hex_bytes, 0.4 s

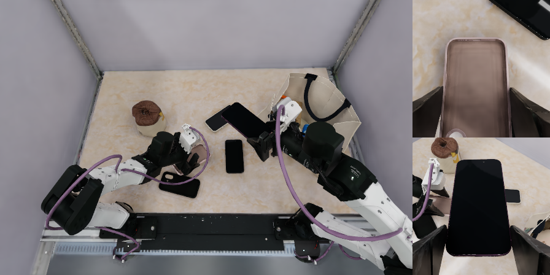R 126 616 363, -64 22 73, 75 -2 66, 72. L -87 891 419, 67 56 48, 60 -3 -80, 75. Camera 955, -3 87 49, 100 4 0

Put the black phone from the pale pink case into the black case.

7FC8057FF8147F88094CF8167C78FAB307E76724D1
